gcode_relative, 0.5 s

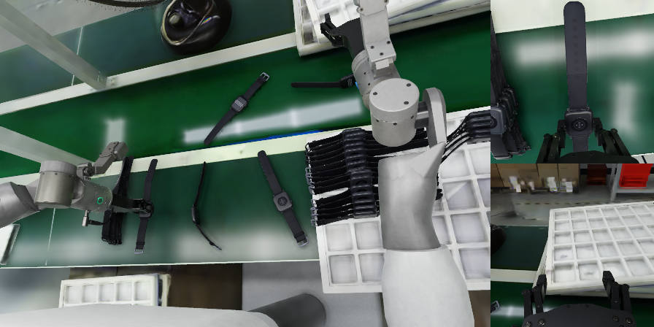R 574 -222 217, 95 15 -27, 15 -99 -1, 72. L 269 305 49, 1 -1 -100, -2 -100 1, 37. Camera 131 -208 720, 31 32 -89, 1 -94 -34

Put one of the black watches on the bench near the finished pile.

T2 G91 G1 X-0.4 Y-1.7 Z-25.3 A0.0 B0.1 C0.0 S28.7
